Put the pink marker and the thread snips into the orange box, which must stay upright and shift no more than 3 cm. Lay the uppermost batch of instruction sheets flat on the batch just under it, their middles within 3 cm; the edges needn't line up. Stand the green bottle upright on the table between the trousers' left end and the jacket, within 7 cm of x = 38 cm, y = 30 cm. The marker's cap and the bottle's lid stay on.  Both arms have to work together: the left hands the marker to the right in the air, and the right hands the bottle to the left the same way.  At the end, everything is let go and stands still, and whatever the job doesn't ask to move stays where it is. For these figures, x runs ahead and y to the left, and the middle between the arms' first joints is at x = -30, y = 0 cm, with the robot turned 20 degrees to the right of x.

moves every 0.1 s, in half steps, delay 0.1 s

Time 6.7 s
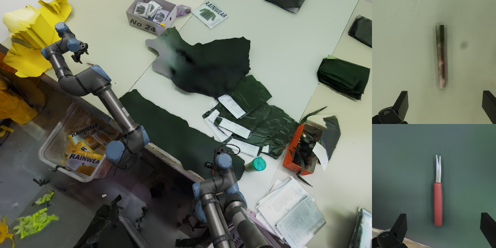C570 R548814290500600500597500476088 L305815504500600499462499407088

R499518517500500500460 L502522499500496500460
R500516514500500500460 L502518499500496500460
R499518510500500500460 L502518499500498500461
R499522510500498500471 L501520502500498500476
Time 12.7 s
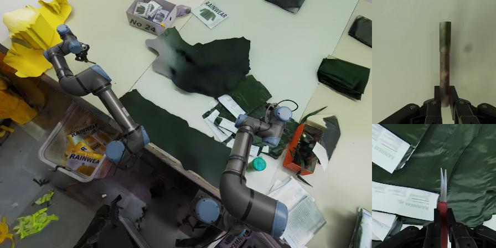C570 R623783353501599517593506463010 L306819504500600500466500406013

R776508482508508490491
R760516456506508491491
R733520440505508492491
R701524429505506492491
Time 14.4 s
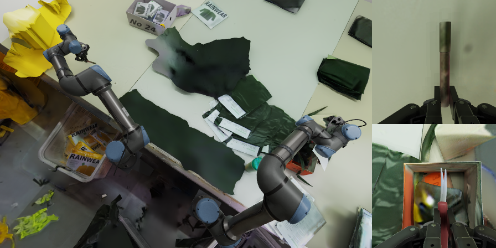C570 R703788337512596524589500455010 L306819504500600500466500406013

R480646503455502523490
R478632499457502522491
R486570497477500512490
R496518498495500503491
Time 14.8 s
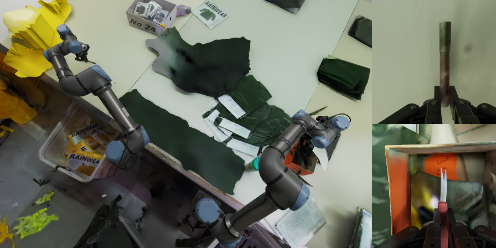C570 R700809337500600501589500454010 L306819504500600500466500406013

hold
hold
hold
R500498500500500500514
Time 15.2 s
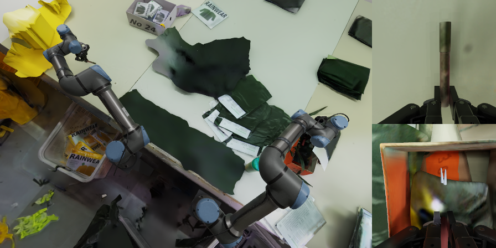C570 R700811337500600500589500454010 L306819504500600500466500406013

R500496500500500500513
R500496500500500500513
hold
R500486500
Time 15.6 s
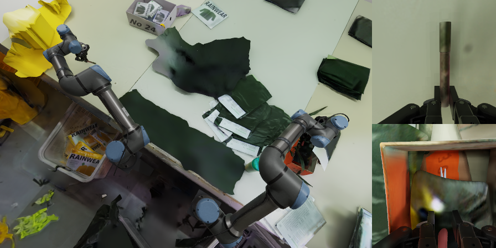C570 R700811337500600500589500454023 L306819504500600500466500406013

R500476500
R500478500
R501478502
R500474500
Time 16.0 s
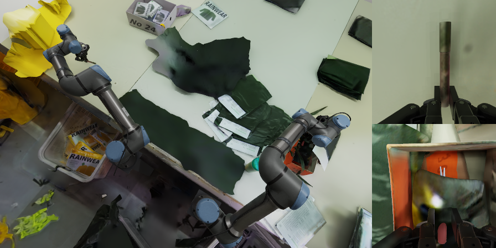C570 R700807337500600500589500454023 L306819504500600500466500406013

R500478500
R500478500
R500476500
R500478500
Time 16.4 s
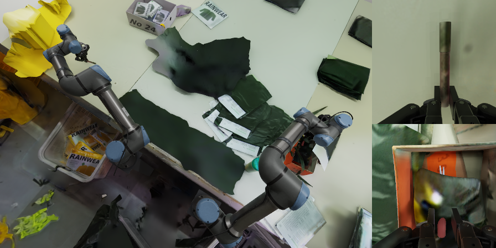C570 R700803337500600500589500454023 L306819504500600500466500406013

R500478500500500500522
R500474500500500500522
R500478500500500500522
R500478500500500500510
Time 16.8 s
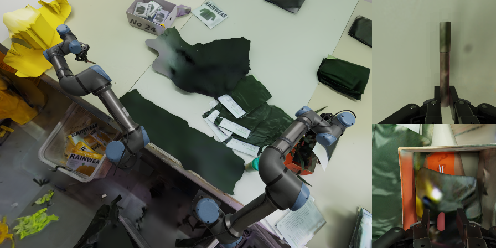C570 R700799337500600500589500454036 L306819504500600500466500406013

R500476500
R500478500
R500490500
hold
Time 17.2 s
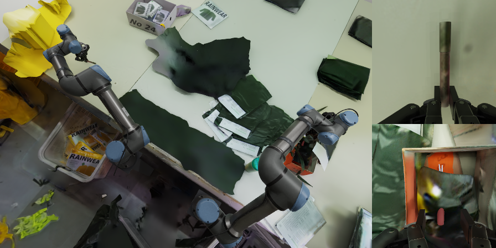C570 R700795337500600500589500454045 L306819504500600500466500406013

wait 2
L506500501
L526496505501496497490
L558490511500492493490
L594480515501488490490
L625476516500486486490
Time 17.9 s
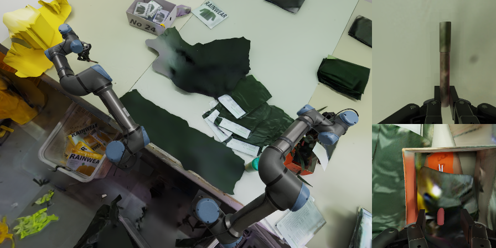C570 R700795337500600500589500454045 L312818505503600500469500405013

L652470514499482484490
L676466511497480480490
L700460503496476479490
L719456493492474476490
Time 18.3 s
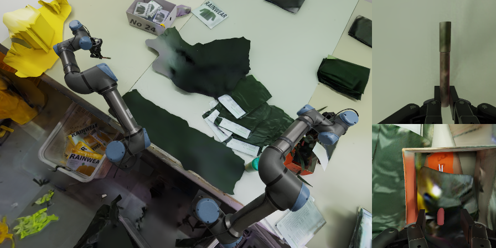C570 R700795337500600500589500454045 L341813508513599500481502402013

L736450478489472474490
L746446465484470475490
L755444448481468474490
L759442431477468474490
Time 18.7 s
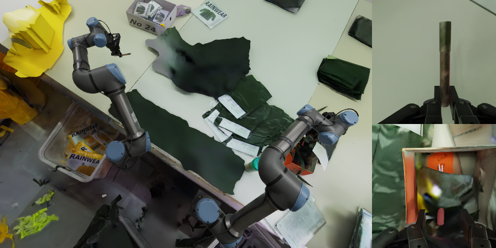C570 R700795337500600500589500454045 L385804503530595496499496400013

L758438411473468475490
L754436394468468475490
L746436378463468478490
L735436363460468480490
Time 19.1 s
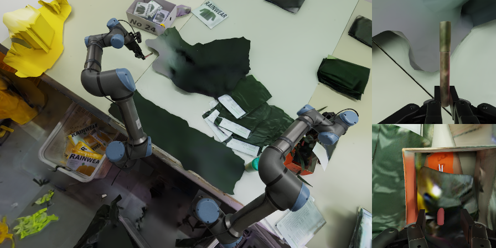C570 R700795337500600500589500454045 L426794490544589488515480403013

L721436351457470484490
L705436345456472485490
L689438338455474488490
L669442336454474491490
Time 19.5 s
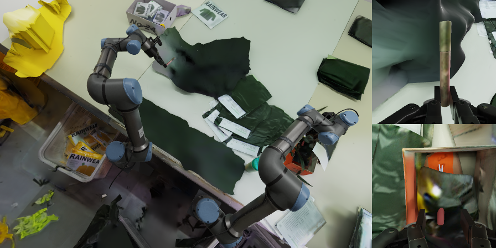C570 R700795337500600500589500454045 L472781460558577474531449419013

L648446337455476495490
L628450343456480497490
L610454351457484499490
L592460363461486501490
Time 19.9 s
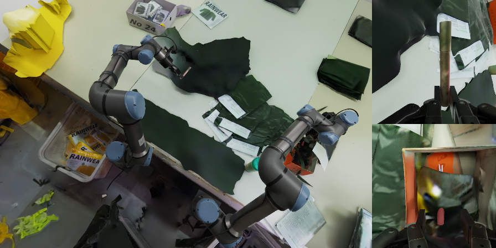C570 R700795337500600500589500454045 L499772430565565462539428443013

L575466378466488502490
L559472395471490502490
L544476416475492501490
L530482439482494502490
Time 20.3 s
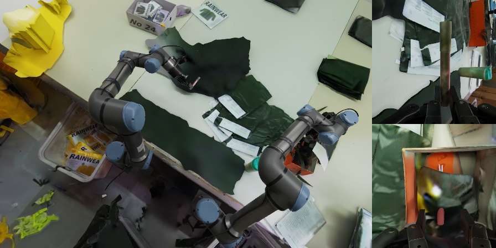C570 R700795337500600500589500454045 L513766409568557454543418462013

L518490461489496502490
L508496483
L502498496
hold
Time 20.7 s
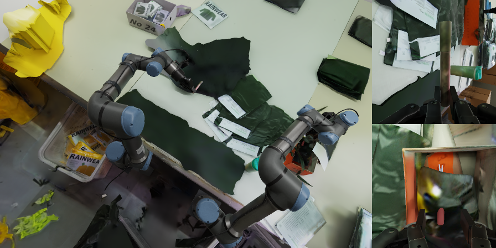C570 R700795337500600500589500454045 L516764402568555452545416469013

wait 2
R492500514
R468496548507502500500
R430490600515506502500
R386482646524510504500
R343474683530512507500
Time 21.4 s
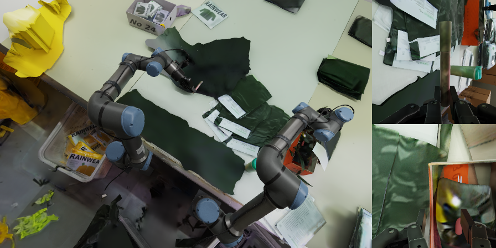C570 R692794349499600506588504452045 L516764402569554452545416469013

R299466703536512513500
R259456706539510521500
R336470630524506516500
R314464621523504521500
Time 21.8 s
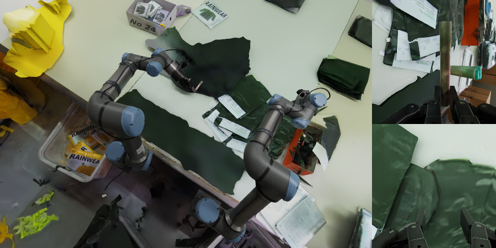C570 R656788384491596528583522449045 L516764402569554452545416469013

R266454624527504528500
R292460605523502526500
R287454578520500528500
R249448569518498536500
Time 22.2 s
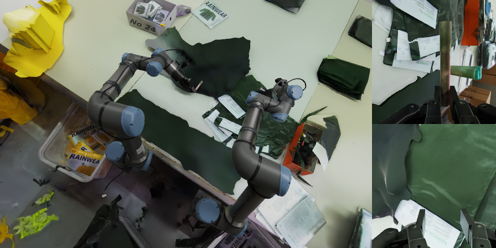C570 R622781403479589541578541452045 L516764402569554452545416469013

R278454556515498531500
R292454528512496530500
R271448510509494534500
R301454506507494531500
